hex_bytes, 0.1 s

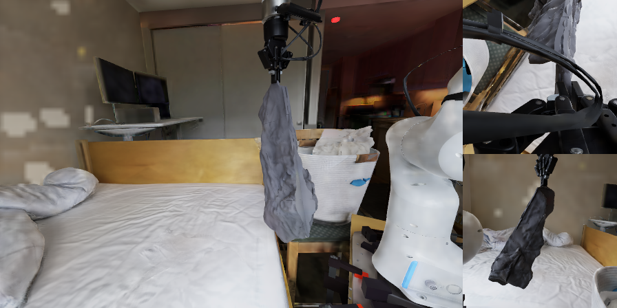R 149 -83 655, 1 100 0, -86 1 -51, 9. Camera 558, -1 24 97, 100 4 0

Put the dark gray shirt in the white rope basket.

8106AE7A17FD8037E0FEA
